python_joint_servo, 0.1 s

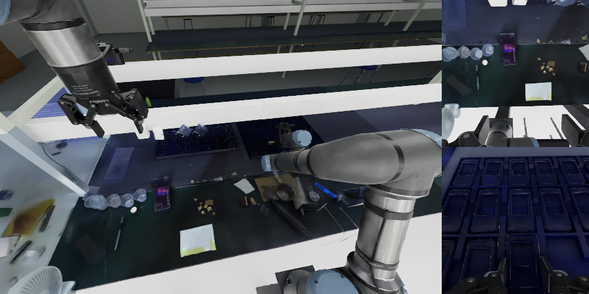R joints -91 -123 -111 4 91 -2, 712 -446 44, 66 1 -75, 2 -100 0, 46. L joints -88 -84 -61 -125 90 2, 377 190 518, -1 0 -100, -1 -100 0, 88. Camera 54 0 786, 67 -11 -74, -16 -99 0
right.servo_j([-1.588, -2.142, -1.933, 0.073, 1.596, -0.034])
right.gripper.move(0.046)
left.servo_j([-1.530, -1.458, -1.070, -2.190, 1.577, 0.039])
left.gripper.move(0.088)

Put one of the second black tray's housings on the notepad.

right.servo_j([-1.585, -2.141, -1.935, 0.074, 1.595, -0.032])
right.gripper.move(0.020)
